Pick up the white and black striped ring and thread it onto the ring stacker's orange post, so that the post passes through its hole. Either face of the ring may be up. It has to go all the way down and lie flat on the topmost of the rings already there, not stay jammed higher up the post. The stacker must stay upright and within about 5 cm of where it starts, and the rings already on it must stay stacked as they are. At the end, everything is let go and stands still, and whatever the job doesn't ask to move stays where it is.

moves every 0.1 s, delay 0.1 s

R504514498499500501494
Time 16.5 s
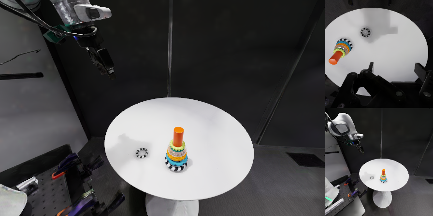C529 R449534366514597520431495573088e361448264

R509528495498500502494
R510529495498500502495
R514535495498500502500
R518539494497499501500
R520543493497498501500
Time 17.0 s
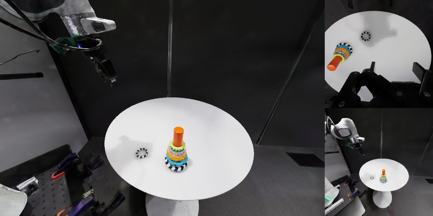C529 R450543364511598517432495574082e365446267

R517534494497498500500
R518535494497498501500
R519537494497498501500
R521542493496498501500
R518533494497498500500
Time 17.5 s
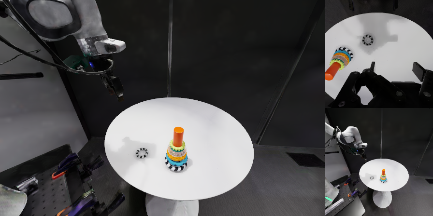C529 R454556362508599514432495574082e372444275

R518536494497498500500
R519538494497498500500
R520543492496498501500
R518534493497498501500
R519536493497498501500
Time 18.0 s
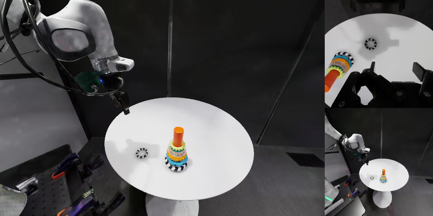C529 R458570360505599510433496574082e382443284

R520537494497498501500
R522542495497498501500
R520533497497498500500
R521535497497498501500
R523537497497498501500
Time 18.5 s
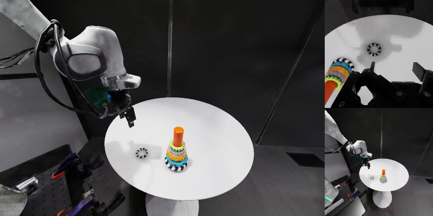C529 R461584357503600506433497574082e392444293

R525542496496498501500
R522534497497498501500
R522537497497498501500
R523539498497498501500
R523541497497498501500
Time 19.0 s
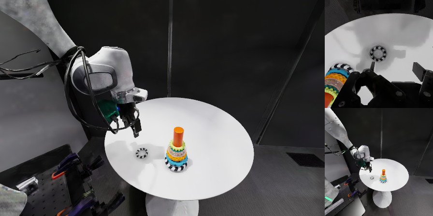C529 R465597355500600502433498574082e403447302

R521535498
R520532498
R519528499
R518524499
R516521499
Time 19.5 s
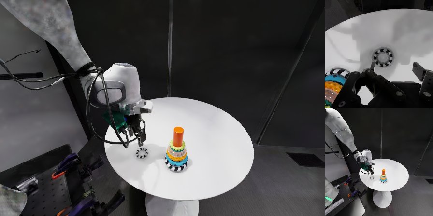C529 R469609353498600499432499574082e413453309

R515518500
R513514500
R512512501
R512511501
R511510502
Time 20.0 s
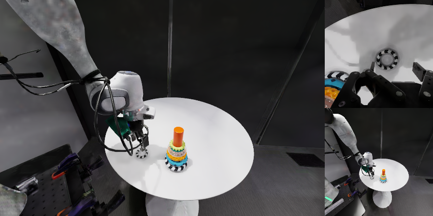C529 R471615352498600499432500573082e418456312

R511510502
R510508502
R509505503
R508503503
R507501504
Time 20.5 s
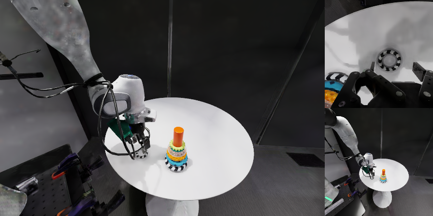C529 R472617351498600498432500573082e420458314

R507500504
R507500503
R506501503
R503501502
R501501501
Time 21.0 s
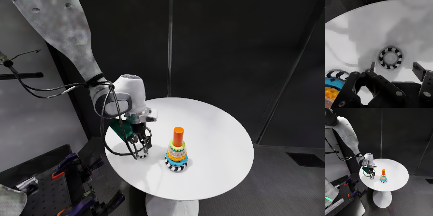C529 R474617352499600499431500573082e421459314

hold
hold
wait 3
R500505499
R500510498
R500515498
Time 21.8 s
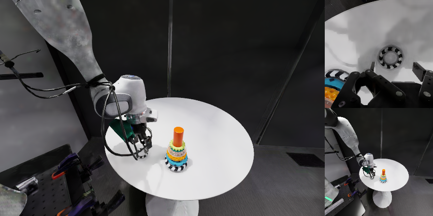C529 R474618352499600500431500573082e421459314

R500518498
R500515499
R501513500
R501511500
R501511501
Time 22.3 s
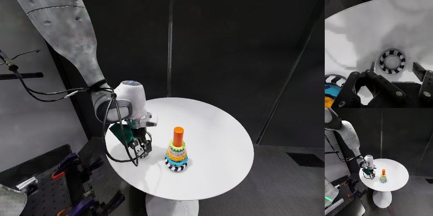C529 R474623351499600500431500573082e424462316

R501509501
R501509501
R501509501
R501508500
R501507500
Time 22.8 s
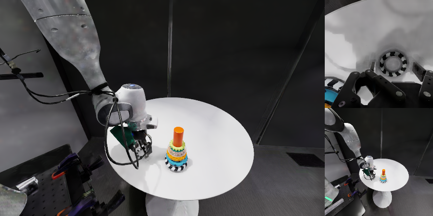C529 R474626351499600500431500573082e426464317

R501505500
R501503501
hold
hold
hold
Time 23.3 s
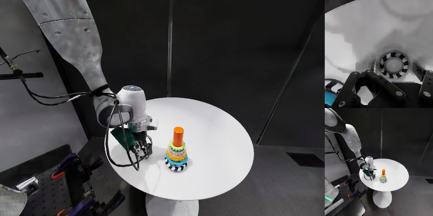C529 R474627351499600500431500573082e427465318

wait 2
R500500500500500500460
R500500500500500500460
R500500500500500500460
R500500500500500500460
R499498498500500500460
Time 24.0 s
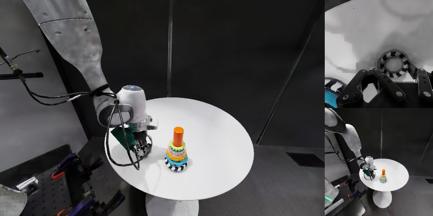C529 R474627352499600500431500573061e427465318

R499498498500500500460
R499498498500500500460
R499498498
R499498498
R499498499
R498498499
R498498499
R498498499
R498498499
R498498499
R498498499
R499498499
R499498499
hold
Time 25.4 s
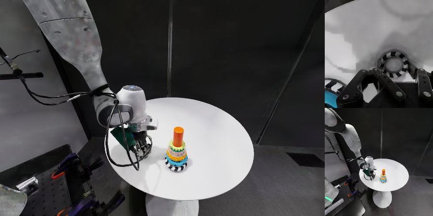C529 R474627351499600500431499573061e427465318

hold
hold
hold
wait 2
R501485500
R501469500
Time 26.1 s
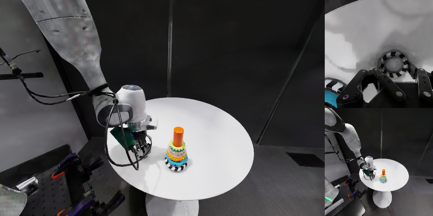C529 R474626351499600500431499573061e426464317

R503448499
R503432497
R507422493
R509418490
R513420488
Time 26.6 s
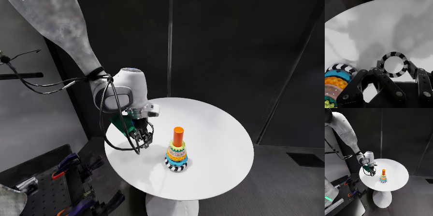C529 R477608353500600502432499573061e417455309

R517424486
R526429484
R535433483497499501490
R547441482497499501490
R555449481497499501490
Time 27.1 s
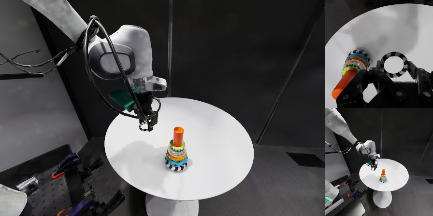C529 R484581350500600503432498573061e403446297

R558465481496499501490
R557479482496499501490
R555491485496499501490
R542500490496499502490
R538510492496499502490
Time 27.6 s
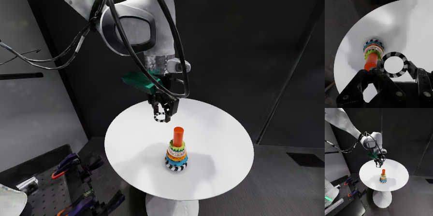C529 R502567344501600504432498573061e405446295

R533515494496500502490
R532517494496500502490
R530516494497500502490
R528514495497500502490
R524512496
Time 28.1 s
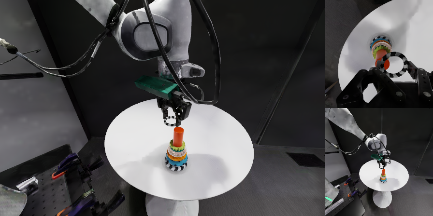C529 R510571341501600502431499573061e412449298

R521510498
R516510499
R512511500
R510512500
R509513500
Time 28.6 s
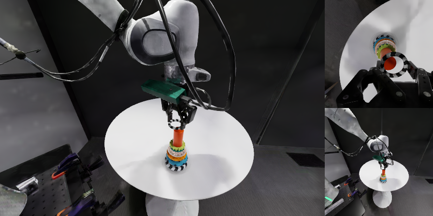C529 R514574340500600501431499573061e416451300

R510511500
R511508500
R511506500
R511504501
R511504501
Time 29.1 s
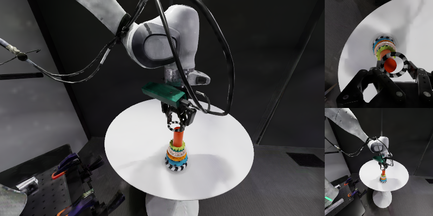C529 R514576340499600501431499573061e417452301

R510504500
R507504500
R504502500
hold
R499499501
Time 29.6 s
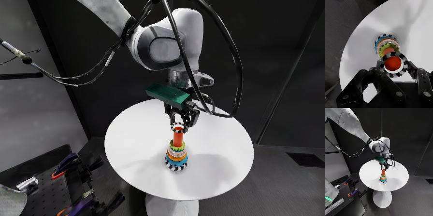C529 R517577340499600500432500573061e419453302

R497498501
R497498500
R497499500
R497499499
R497499499
R497499499
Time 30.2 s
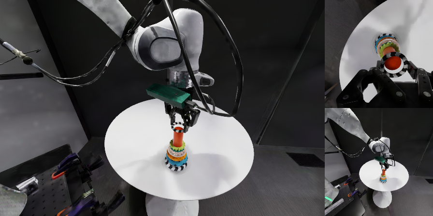C529 R517577340499600500431500573061e419454302

R497499499
R497499499
R497499499
R497499499
R498498499
R498498499
R498499499
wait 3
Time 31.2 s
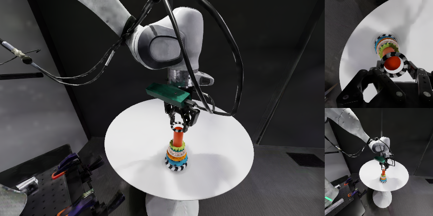C529 R516577340499600500431499573061e419453302

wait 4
R503501501
R504502502
R505503502
R505505502
R505505502
R505505502
R505505502
R505505502
R505505502
R506504502
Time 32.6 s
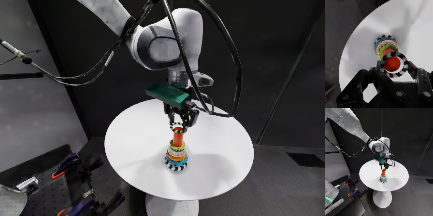C529 R516577340499600500431499573061e419453302

R506502503
R505501503
R504500502
R502499501
hold
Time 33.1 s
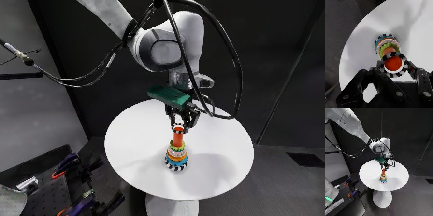C529 R517578340499600500432500573061e420454303

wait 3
R498501499
R498503499
R498505499
R498507499
R498508499
R498508499
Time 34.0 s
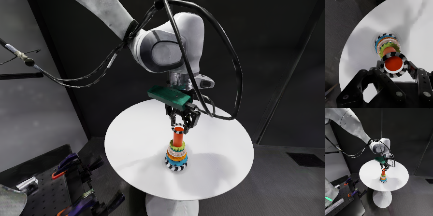C529 R518579341499600500432500573061e421455303

R498508499
R498508499
R497509499
R497510499
R497510499
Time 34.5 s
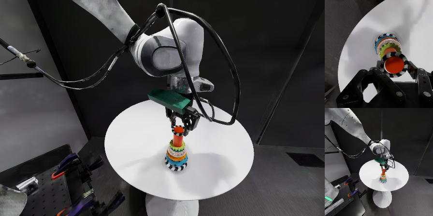C529 R518582340499600500432500573061e422455304

R496511499
R496511499
R496510499
R496510499
R496511500
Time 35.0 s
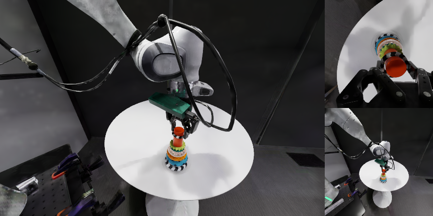C529 R518585340499600499432500574061e423457304

R496510500
R495511499
R495511499
R495510499
R496510499
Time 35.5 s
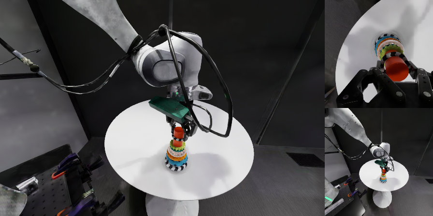C529 R518589340499600499432500574061e425458305

R496510499
R496510499
R496510499
R496511499
R496510499
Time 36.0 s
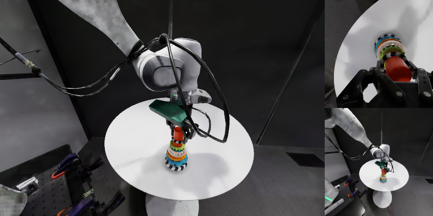C529 R518592340499600499432500574061e426459306

R496510499
R496510499
R496510499
R496507499
R496505499
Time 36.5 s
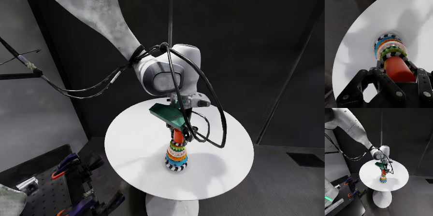C529 R518595340499600499432500574061e428460307

R496502499
R496501499
R496500499
R496500499
R496500499
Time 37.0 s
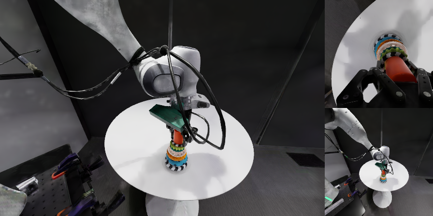C529 R518596340499600499432500573061e428461307

R497499499
R496499499
R496499499
R497499499
R498499499
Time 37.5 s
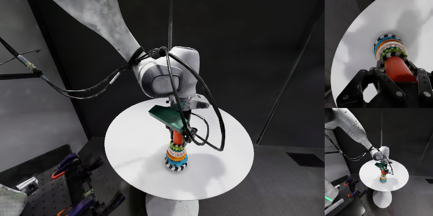C529 R517596340499600500432500573061e428460307

hold
hold
hold
hold
R500499500500500500522
R500499500500500500522
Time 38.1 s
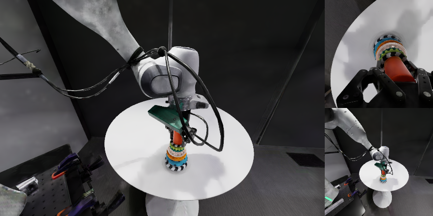C529 R517596340499600500431500573061e428460307

R500499500500500500522
R500499500500500500514
R500499500500500500505
hold
hold
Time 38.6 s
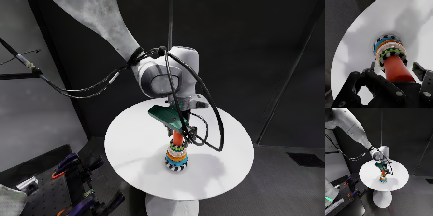C529 R517596340499600500432500573082e427460306

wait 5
R500487500
R500475500
R500457500
R499445499
R499437498
R500435496
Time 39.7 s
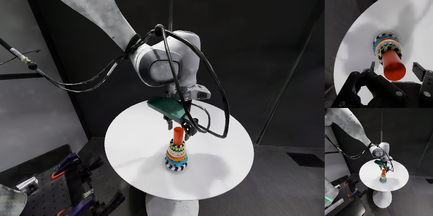C529 R517585341499600502431498573082e423456304

R501454495
R503474494497500500500
R503492494496501500500
R504502494496501501500
R504504495496501501500
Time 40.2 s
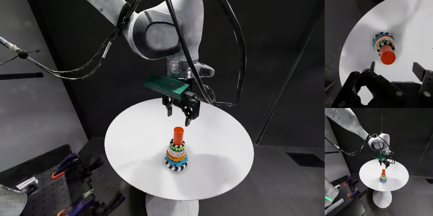C529 R516570342500600504431497572082e416451300

R505504495496501500500
R506503497497501500500
R505502499
R504500501
R503500502
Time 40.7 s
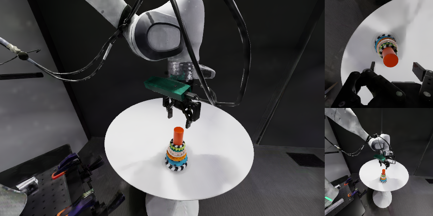C529 R516571340499600501431499573082e416452300

R502499502
hold
hold
hold
hold
